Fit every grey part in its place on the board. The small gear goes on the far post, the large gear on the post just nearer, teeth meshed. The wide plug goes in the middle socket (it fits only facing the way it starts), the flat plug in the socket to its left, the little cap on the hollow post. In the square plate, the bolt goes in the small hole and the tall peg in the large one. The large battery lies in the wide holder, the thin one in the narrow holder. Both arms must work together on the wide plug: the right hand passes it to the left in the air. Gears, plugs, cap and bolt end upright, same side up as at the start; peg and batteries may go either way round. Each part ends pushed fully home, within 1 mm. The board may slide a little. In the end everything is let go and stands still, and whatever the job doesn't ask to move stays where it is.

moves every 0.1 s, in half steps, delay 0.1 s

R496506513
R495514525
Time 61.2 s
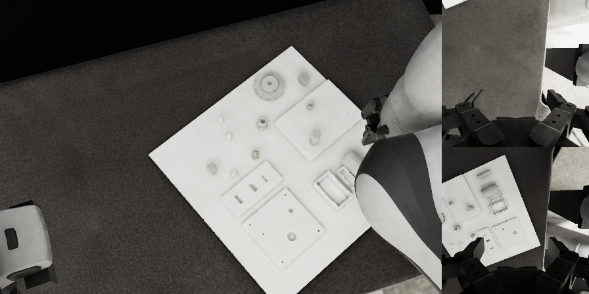C569 R555685310500600499528498404085e589598199 L436686273503600498532497405085e470599162

R488534555500496500500
R482556580498492499500
R477584606498484499500
R473606626496476499500
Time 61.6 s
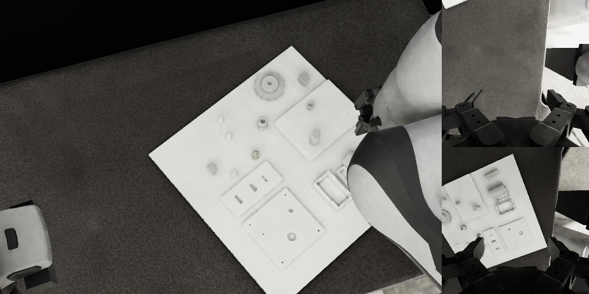C569 R552690318499600502531502405085e587595208 L436686273503600498532497405085e470599162

R473626632494472498500
R473638634495470496500
R473650626495470496500
R474656615495470496500
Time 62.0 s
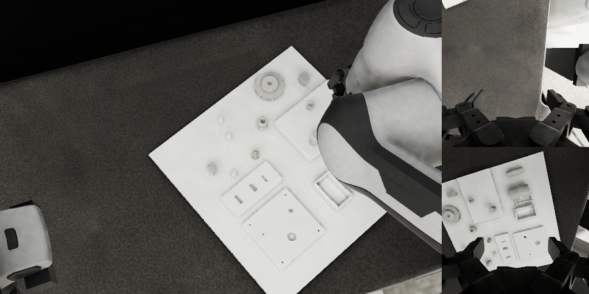C569 R549707335499600502543502410085e580592232 L436686273503600498532497405085e470599162

R478648594497474497500
R484638576497478497500
R488616555499484498500
R491596539498488499500
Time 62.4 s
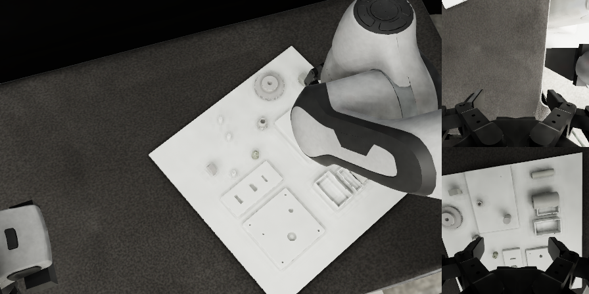C569 R546727346500600500552500415085e573594254 L436686273503600498532497405085e470599162

R495572525498492499500
R495556517
R496542513
R497534512
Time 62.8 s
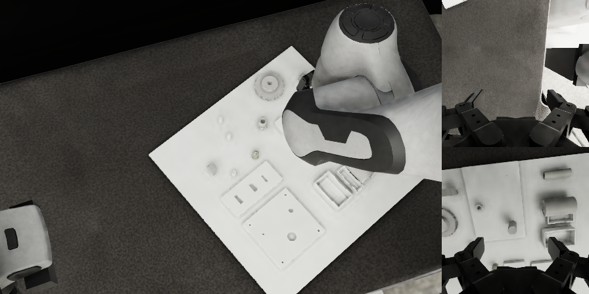C569 R546737349500600500555499416085e570598263 L436686273503600498532497405085e470599162

R497524510
R498518508
R498512506
R498510506
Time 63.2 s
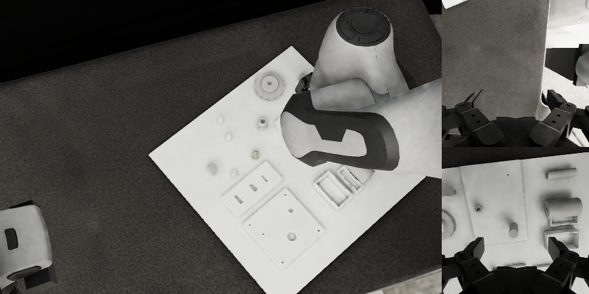C569 R546738349500600499555499416085e569599265 L436686273503600498532497405085e470599162

R498510506
R498510506
R499510504
R498508501
R498504501
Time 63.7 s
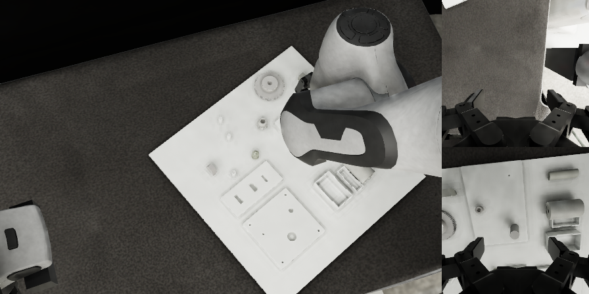C569 R546739350500600500555500417085e569599266 L436686273503600498532497405085e470599162

hold
hold
hold
hold
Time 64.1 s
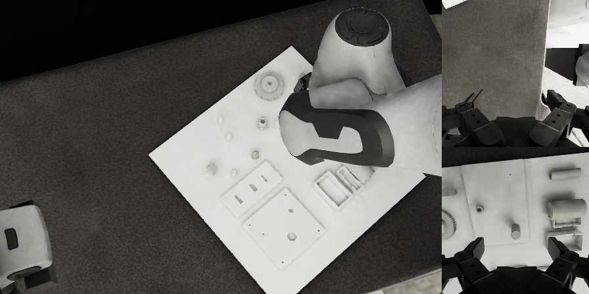C569 R545740350500600500555500417085e568599267 L436686273503600498532497405085e470599162

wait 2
R501518498500500500466
R500538500500500500466
R501552498500500500460
R501560498500500500460
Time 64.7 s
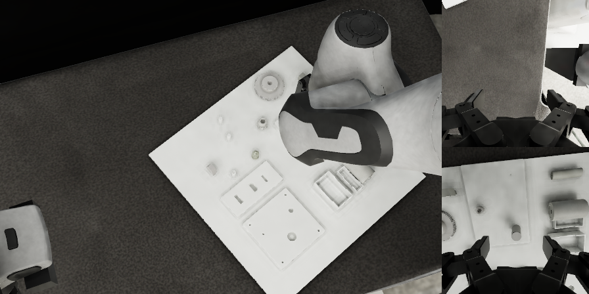C569 R545742350500600500555500417062e568601269 L436686273503600498532497405085e470599162

R499552498500500500469
R499542498500500500479
R498524499500500500488
R498512501
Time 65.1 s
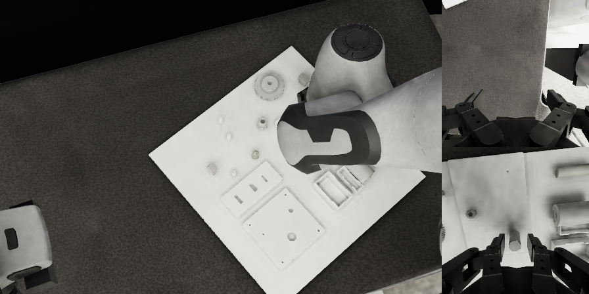C569 R546750349500600499555499417030e567603273 L436686273503600498532497405085e470599162

R495504503
R495500503
R495500503
R496502501
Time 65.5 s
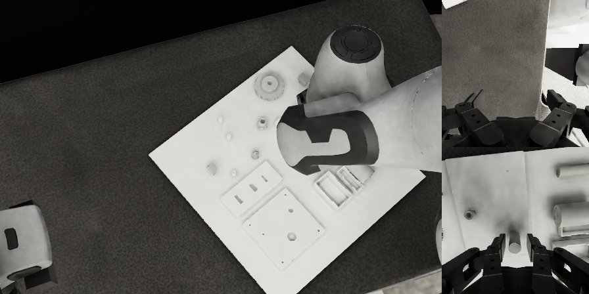C569 R546750350500600500555500417030e566603273 L436686273503600498532497405085e470599162

hold
hold
R498502499500500500470
R498502499500500500470
R498500499500500500473
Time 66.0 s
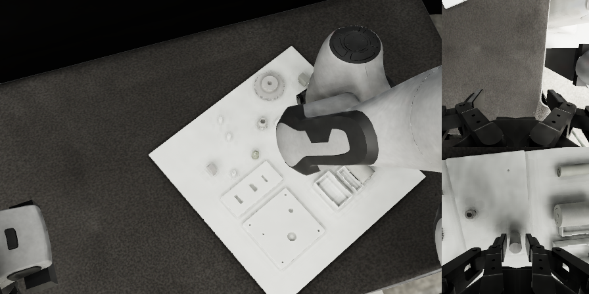C569 R545750350500600500555500417017e566603273 L436686273503600498532497405085e470599162

R498500499500500500483
R500500500500500500485
R500500500500500500485
R500500500500500500485
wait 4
R500492500
R500482500
R500476500
R500472500
R501468498
R501464498
R501466498
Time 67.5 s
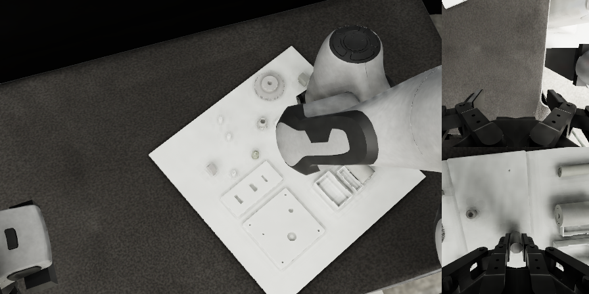C569 R545749350500600500555500417015e566603273 L436686273503600498532497405085e470599162

R501468498
R501472498
R501474498
R501476498
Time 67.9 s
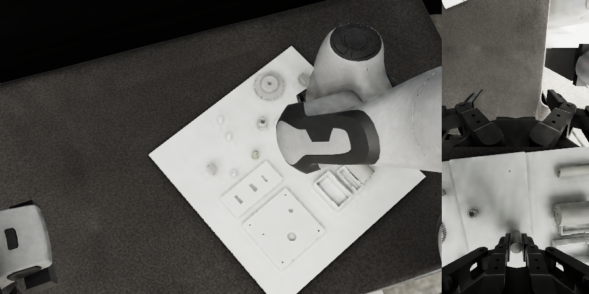C569 R545748350500600500555500417015e567603272 L436686273503600498532497405085e470599162

R501478498
R501484498
R501492498
R506502493
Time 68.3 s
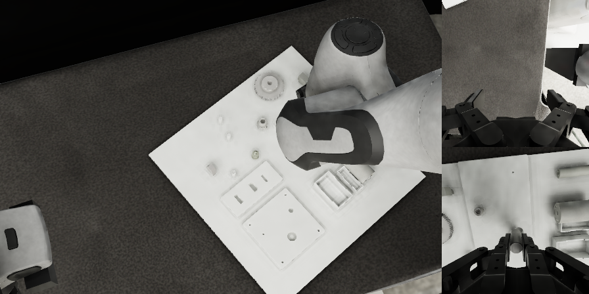C569 R544744351499600501556501417015e567602270 L436686273503600498532497405085e470599162

R509508492
R509510492
R506510493
R504508495
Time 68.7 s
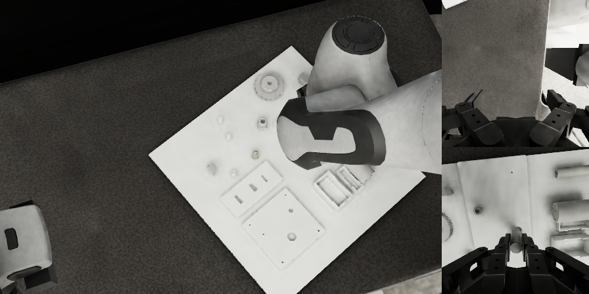C569 R545745350500600500556500417015e567601270 L436686273503600498532497405085e470599162

R502506499
R499504502
R499502504
R499502504
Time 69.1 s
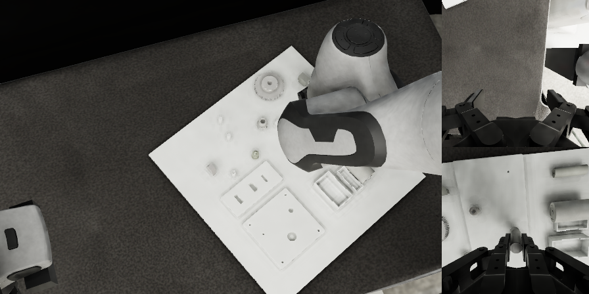C569 R545745349500600500555500417015e567601270 L436686273503600498532497405085e470599162

R499502504
R499502504
R499502504
R499502504
R499502504
R499502504
R499502504
R499502504
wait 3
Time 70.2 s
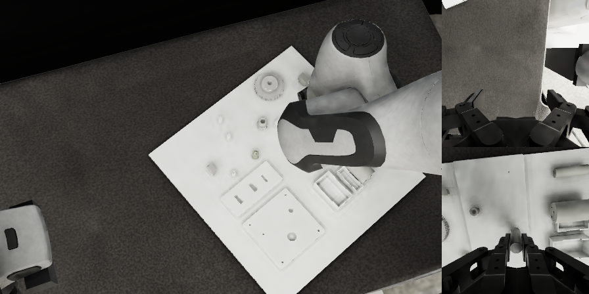C569 R545746350500600500555500417015e567601270 L436686273503600498532497405085e470599162

hold
R498488493
R494478486498500499490
R484472449493500496490
R473466415490500493490
R463466366484500491490
R455468328481500488490
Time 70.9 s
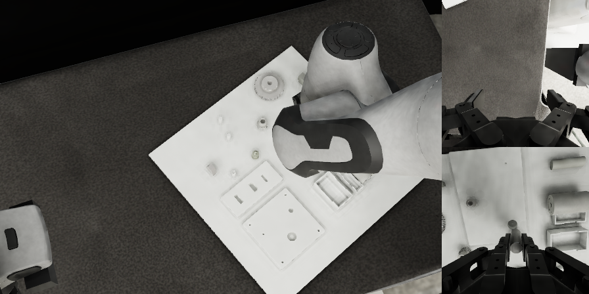C569 R541744343503600496555495417015e566600267 L436686273503600498532497405085e470599162

R457474314479500487490
R463480316481500488490
R473486344484500489490
R484492370486500490490
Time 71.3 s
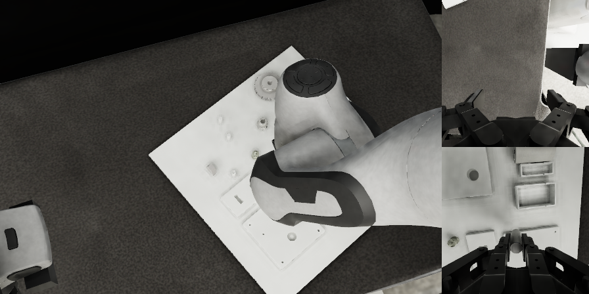C569 R533744319509599487555484418015e566597258 L436686273503600498532497405085e470599162

R494496402490502493490
R498500422491502495490
R502504444493502496490
R505506456494502498490
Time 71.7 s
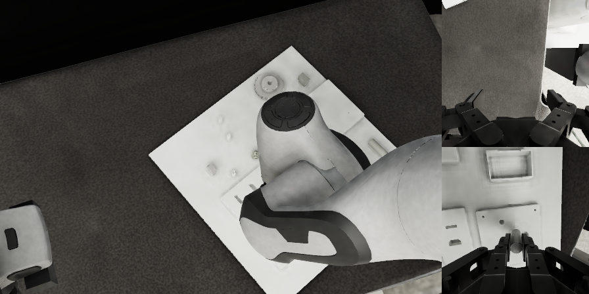C569 R531746309512598483554479419015e565596255 L436686273503600498532497405085e470599162

R503506468
R504506474
R502504480
R501504482
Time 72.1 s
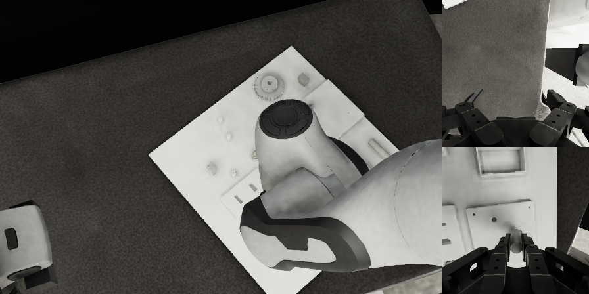C569 R531746307513597482554478419015e565596255 L436686273503600498532497405085e470599162

R499502483
R499502483
R499502483
R499502483
R498502485
R498500491
R501498496
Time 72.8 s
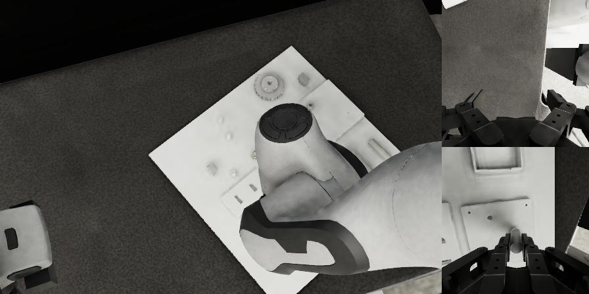C569 R531747305513597481554477419015e565596255 L436686273503600498532497405085e470599162

R502496501
R502496501
R502496501
R502496501
R502496501
R502496501
R502496501
hold
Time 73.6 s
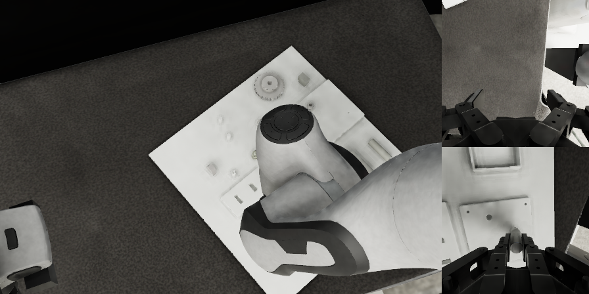C569 R531747305512597481553477418015e565595255 L436686273503600498532497405085e470599162

hold
hold
hold
hold
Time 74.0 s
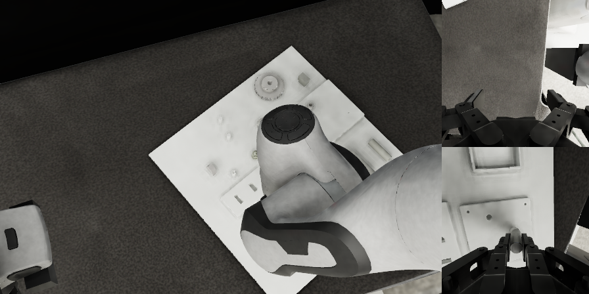C569 R531747305512597481554478419015e565595254 L436686273503600498532497405085e470599162

R502508501
R502516501
R502518501
R499518502
R496518505
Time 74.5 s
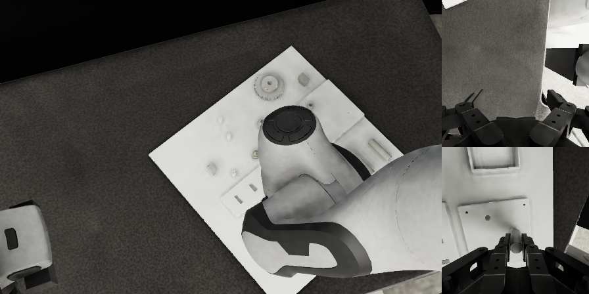C569 R532747304512597481554478419015e565595254 L436686273503600498532497405085e470599162

R495518509
R493518510
R493518510
R492516512
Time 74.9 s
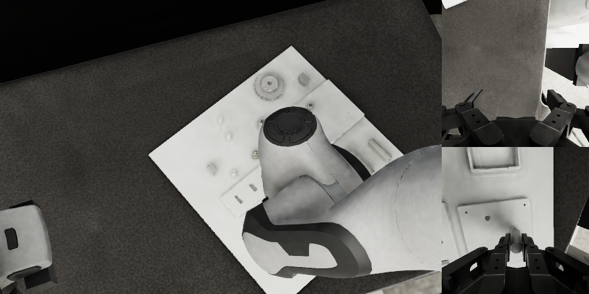C569 R531748304512598481554478419015e565595254 L436686273503600498532497405085e470599162

R492516512
R493514508507500504490
R496514507514500508490
R501514498519500512490
R504512493525500516490
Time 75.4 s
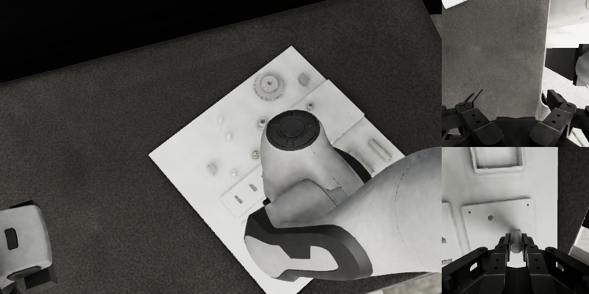C569 R531749305509599486554483418015e565595254 L436686273503600498532497405085e470599162

R507508492526500516490
R507506490525500516490
R507508492517500511490
R504508493510500507490
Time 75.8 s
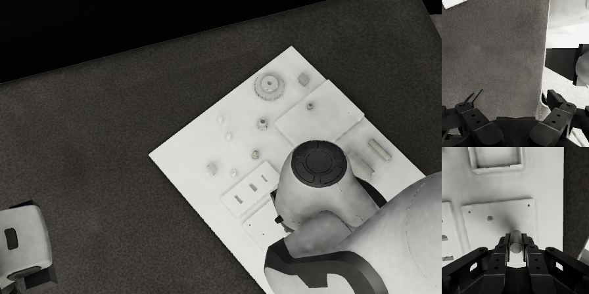C569 R532750304501600499555498417015e567594252 L436686273503600498532497405085e470599162

R504506495505500504490
R504506495
R503506497
R503506497
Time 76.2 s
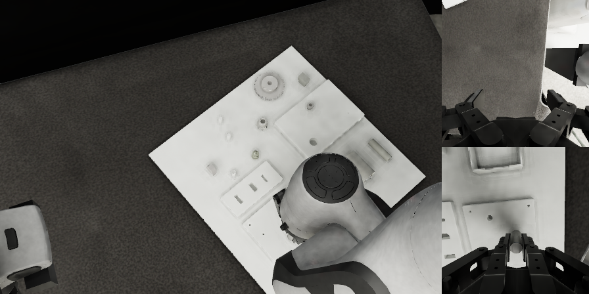C569 R532750303499600501555502417015e567594251 L436686273503600498532497405085e470599162

R503506497
R503506497
R503506497
R503506497
R501504498500500500527
R500502500500500500527
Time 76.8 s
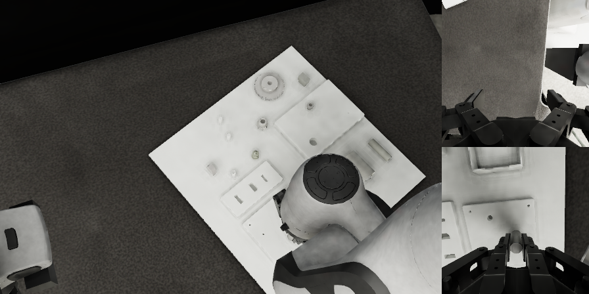C569 R532750303499600501555502417016e567594251 L436686273503600498532497405085e470599162

R500500500500500500526
R497496503500500500517
R494476505502500501508
R494458505
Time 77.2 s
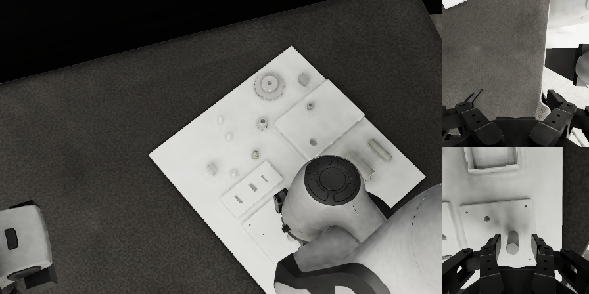C569 R533750303499600501555501416042e568594250 L436686273503600498532497405085e470599162

R496438505
R498422506
R504432530
R507446554
